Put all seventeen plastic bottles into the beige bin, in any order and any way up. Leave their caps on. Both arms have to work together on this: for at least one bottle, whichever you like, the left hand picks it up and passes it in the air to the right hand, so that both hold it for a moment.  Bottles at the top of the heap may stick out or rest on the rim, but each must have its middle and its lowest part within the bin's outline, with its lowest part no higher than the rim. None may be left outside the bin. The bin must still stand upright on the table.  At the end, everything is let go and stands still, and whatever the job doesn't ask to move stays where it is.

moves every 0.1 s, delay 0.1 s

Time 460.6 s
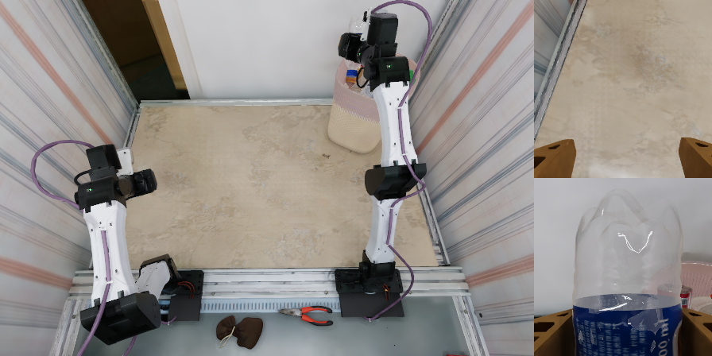C560 R561636448500537593599515494055 L403681352480581556595500533064

R540511536509515502500
R541516537509515502500
R530516531507512502500
R529522531505511502500
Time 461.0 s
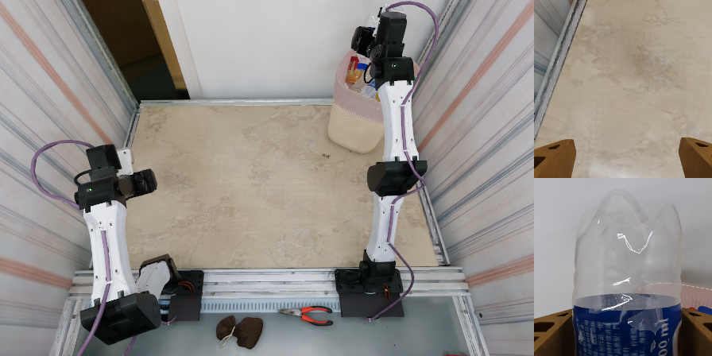C560 R573634455512530595597518482055 L403681352480581556595500533064

R528530531504510502500
R529533531503510502500
R531534530503511502500
R526533526501509502500
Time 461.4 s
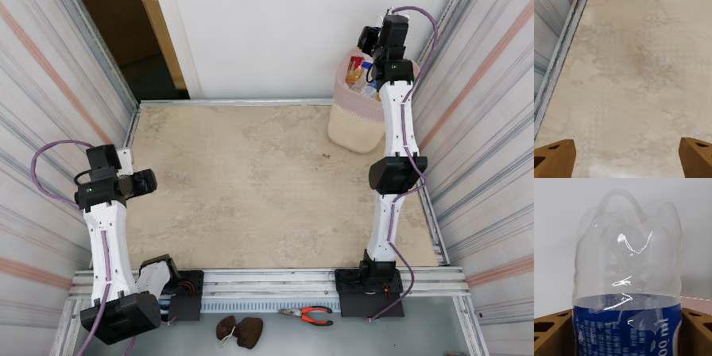C560 R581638460519527594595521475055 L403681352480581556595500533064

R522538523499507502500
R515536519497505501525
R510532516498504500525
R507525514498503500515
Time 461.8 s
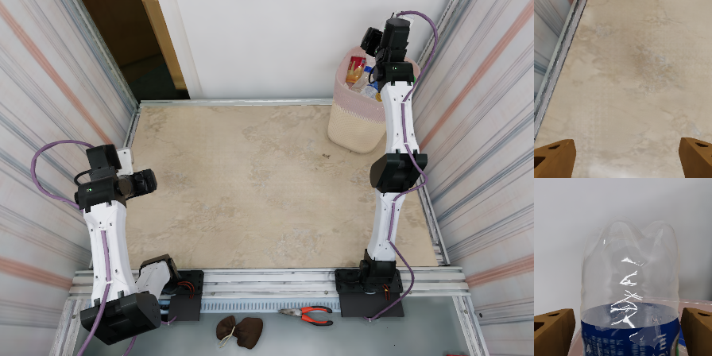C560 R586642463524527593593522470072 L403681352480581556595500533064

R506523512
R504513503
R502507495
R497508481492498499500
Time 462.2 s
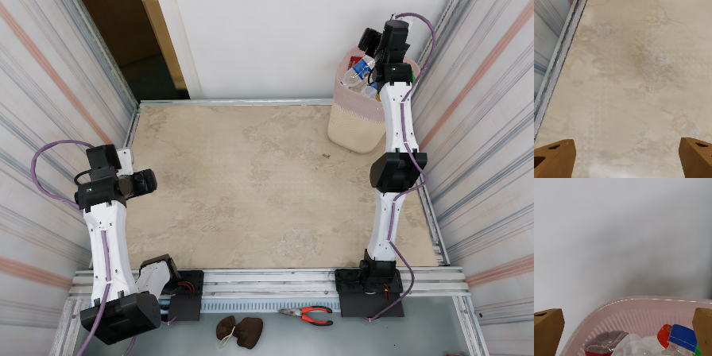C560 R586646464525528593593522469080 L403681352480581556595500533064

R491495465489495497500
R490479464493495497500
R487477458491492496507
R486487457487490495507
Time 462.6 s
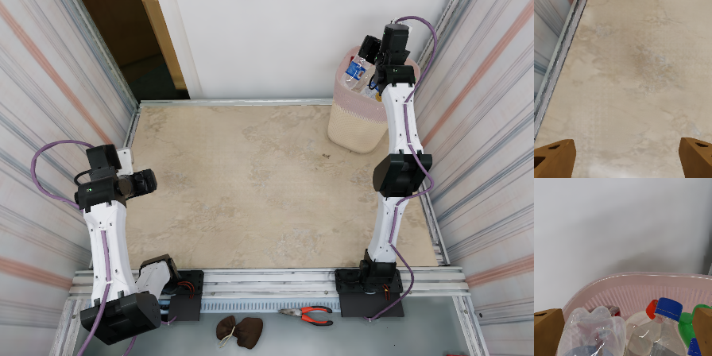C560 R586646457525535591593518468081 L403681352480581556595500533064

R485502461483489494500
R483508458481489494506
R482506454481488493506
R482499455484488494500
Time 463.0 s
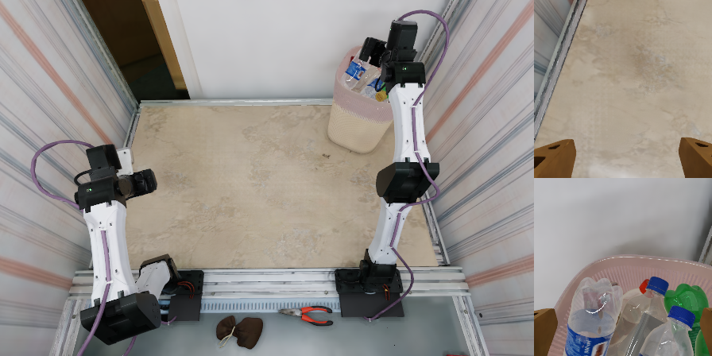C560 R584645446521546586595510472092 L403681352480581556595500533064

R482492452486488494500
R482492454487488494500
R483495457488489495500
R484497462489490495500
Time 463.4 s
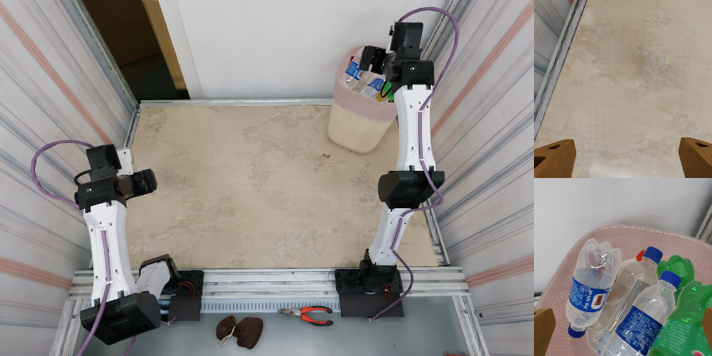C560 R581643436518554583597503477092 L403681352480581556595500533064

R485491461491489494500
R484485459493488493500
R486485466495490494500
R488488474497492496500
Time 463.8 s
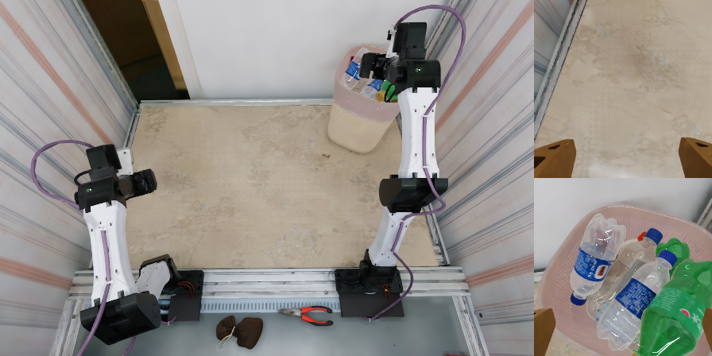C560 R579642427515559580599496483092 L403681352480581556595500533064

R491493484498494498500
R492500489497495499500
R492502491496495499500
R492502492497495500500
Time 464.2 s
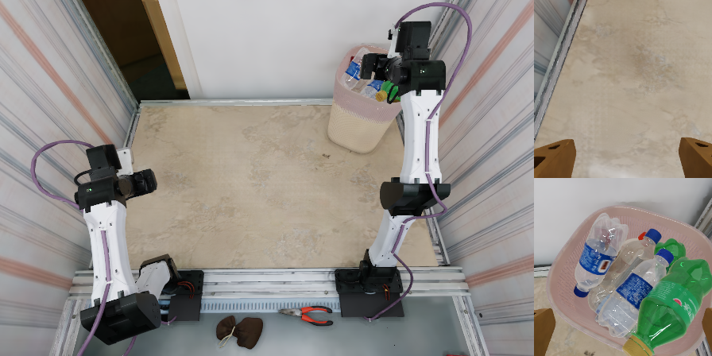C560 R578639423515558580599494486092 L403681352480581556595500533064

R493500493498496500500
R495501496499497500500
R497500497
R499499498
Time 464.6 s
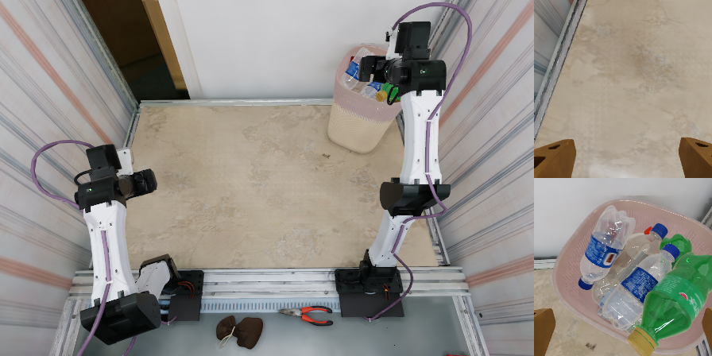C560 R576639422512560579599494490092 L403681352480581556595500533064

hold
R500503501
R500504501
R500503501
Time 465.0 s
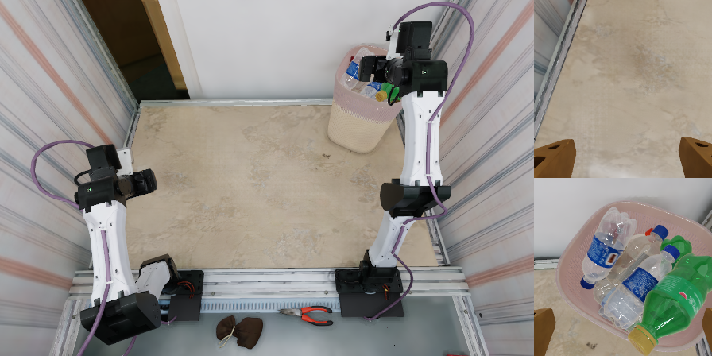C560 R576638421511559580599494490092 L403681352480581556595500533064

R501502501
R501499501
R501499501
hold
R501498501
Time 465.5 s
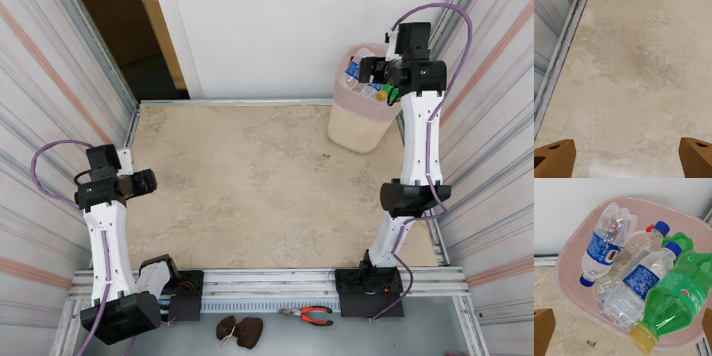C560 R576640421511561579599494490092 L403681352480581556595500533064

R501497501
R501497501
R500498500
R497497496
R493498490500500501500
R489497484
R486496478501499501500
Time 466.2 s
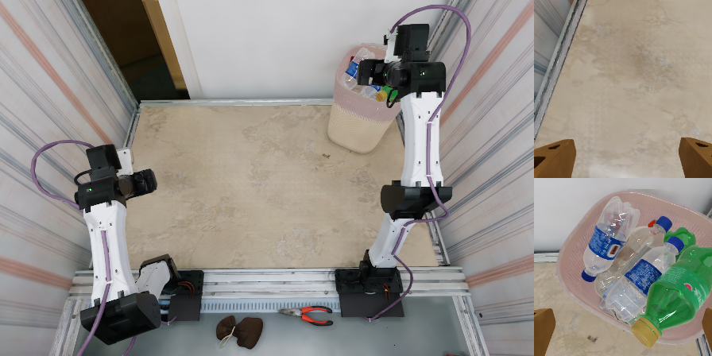C560 R574641418510562578599494492092 L403681352480581556595500533064

R484498473501500502500
R484499470502500502500
R484503467502501502500
R486508465502502502500
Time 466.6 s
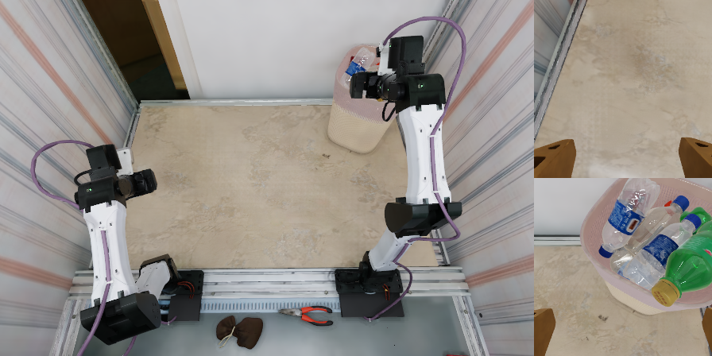C560 R568642407506565576600495497092 L403681352480581556595500533064

R488511464502502502500
R491515464503503502500
R493518466503503502500
R495521468503503502500
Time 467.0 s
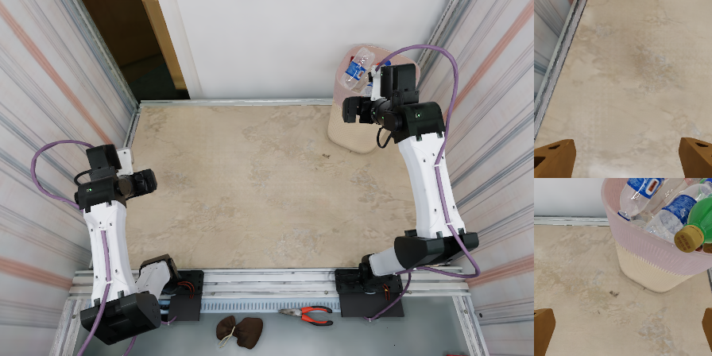C560 R562650389502567574600497501092 L403681352480581556595500533064

R497522471503503501500
R498523475502504501500
R500522479502504501500
R501519485502504501500
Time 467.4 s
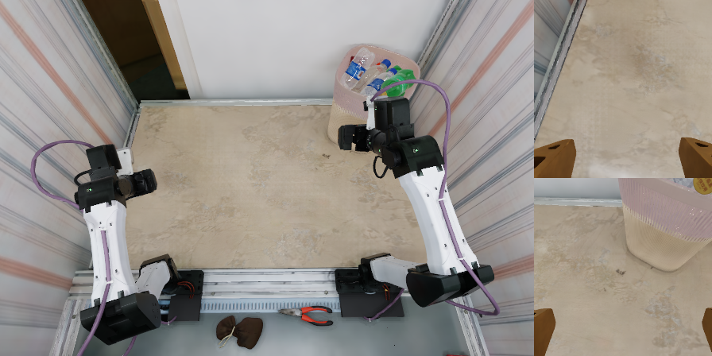C560 R559657378500568574600498503092 L403681352480581556595500533064

R503516491503504501500
R503509498503504500500
R503503504503504500500
R502499507503504500500
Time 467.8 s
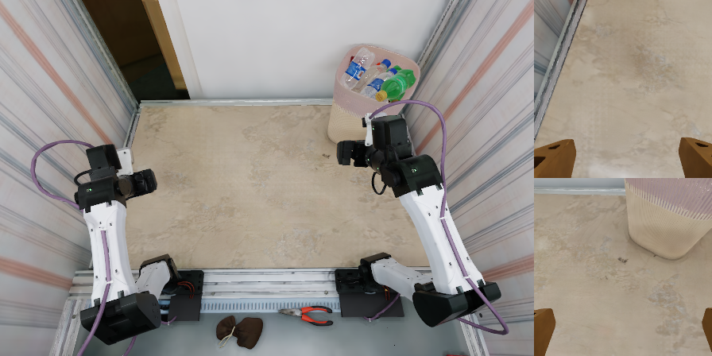C560 R559663372499568574600498503092 L403681352480581556595500533064

R503499508502504500500
R503500507502504500500
R503500507502504500500
R503500507502504500500
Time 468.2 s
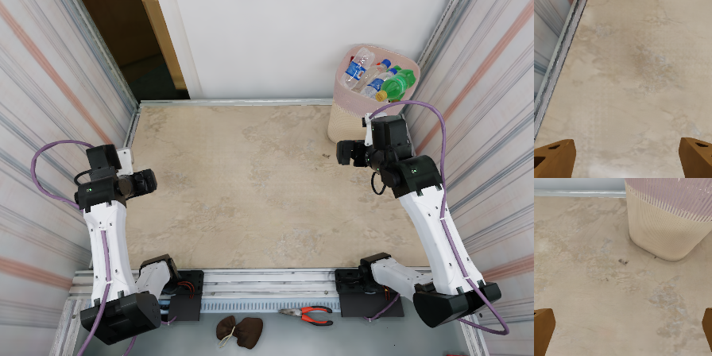C560 R559663372499567574600499502092 L403681352480581556595500533064

R503500506501504499500
R502500504
R501501503
R500502503
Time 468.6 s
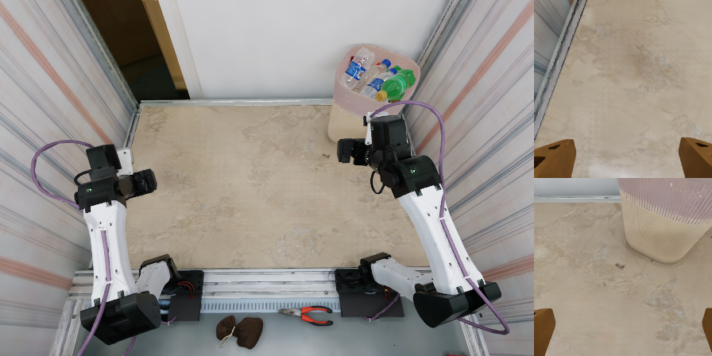C560 R560662373502565576600498499092 L403681352480581556595500533064

R500502502
hold
hold
hold
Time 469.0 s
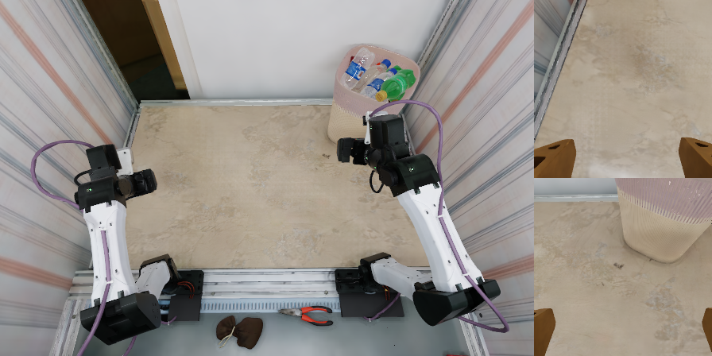C560 R560663374503566575600498498092 L403681352480581556595500533064

hold
hold
hold
hold
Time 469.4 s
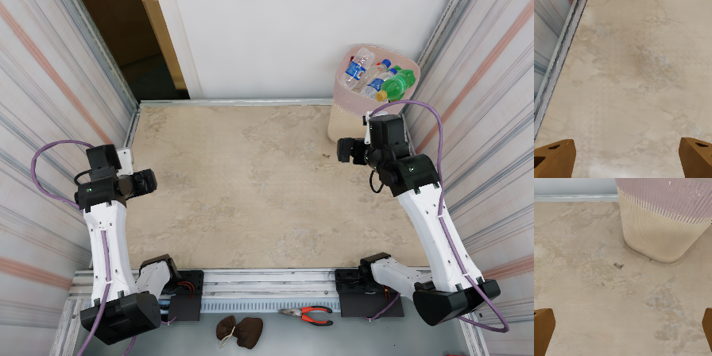C560 R560663374503566575600498498092 L403681352480581556595500533064

hold
hold
hold
hold
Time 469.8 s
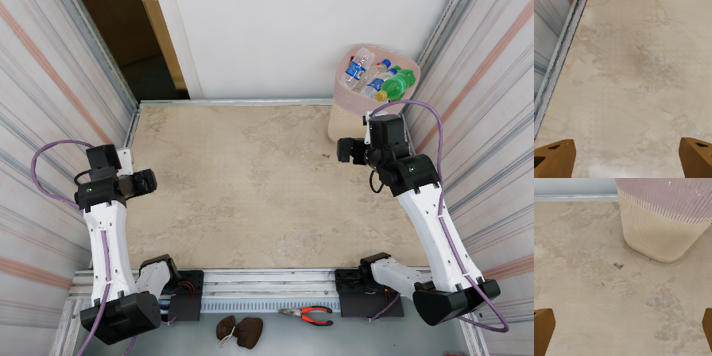C560 R560663374503566575600498498092 L403681352480581556595500533064

hold
hold
hold
hold
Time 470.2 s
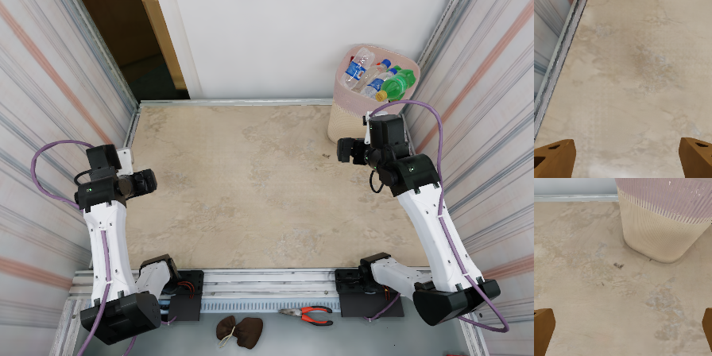C560 R560663374503566575600498498092 L403681352480581556595500533064

done
